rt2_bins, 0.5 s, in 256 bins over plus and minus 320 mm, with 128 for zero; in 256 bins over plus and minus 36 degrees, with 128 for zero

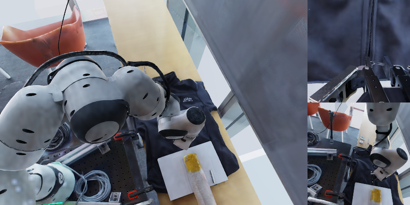R 581 60 40, 0 0 -100, 100 0 0, 24. Camera 370 -139 1020, 11 41 -90, 96 -26 0

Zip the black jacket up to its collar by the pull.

0 128 128 128 128 128 128 255
